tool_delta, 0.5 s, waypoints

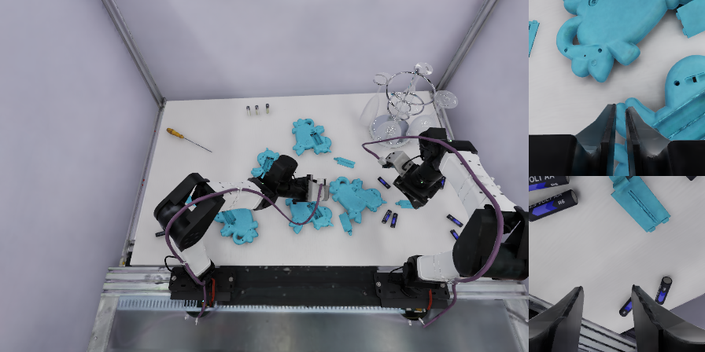R 404 828 365, -3 100 7, 71 -3 71, 36. L 115 858 412, 87 48 9, -10 37 -92, 8. Camera 934, -6 87 49, 100 6 0

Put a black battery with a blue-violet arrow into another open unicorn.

R403578524501493503501 L473501437489542563499
